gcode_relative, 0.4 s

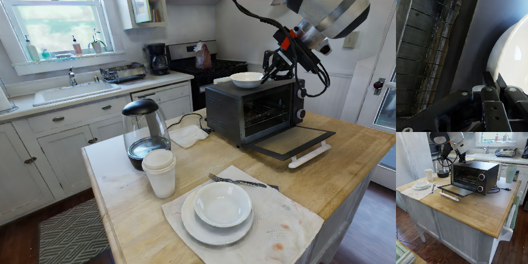R 704 -155 237, 64 14 -76, 73 19 65, 5. Camera 298 463 407, 71 -53 -46, -63 -78 -7

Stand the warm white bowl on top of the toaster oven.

G91 G1 X-0.4 Y-0.3 Z2.2 A0.3 B-0.1 C0.0 S27.9
